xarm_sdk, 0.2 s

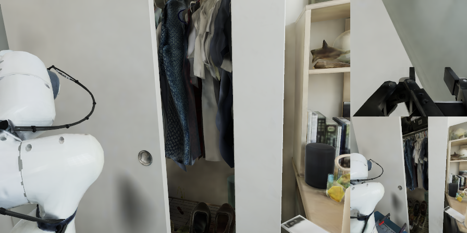R 270 819 233, 59 41 -70, -18 90 39, 47. Camera -150 -413 481, 83 53 -17, 53 -85 -7
arm.set_servo_cartesian([270.1, 818.7, 233.2, 151.0, 37.4, 172.8])
arm.set_gripper_position(445)

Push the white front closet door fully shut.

arm.set_servo_cartesian([274.5, 843.1, 237.5, 148.7, 38.5, 167.8])
arm.set_gripper_position(446)
